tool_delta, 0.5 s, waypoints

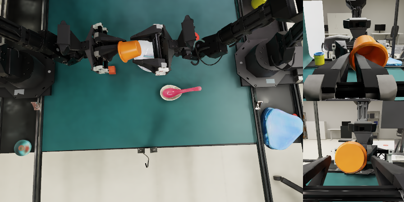R -47 528 255, -95 -28 -9, -10 0 100, 66. L -86 534 277, 94 -33 6, 6 -1 -100, 5. Camera 764, 0 98 19, 100 0 0

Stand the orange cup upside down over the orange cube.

R503498502500501500502 L500500500500500500495
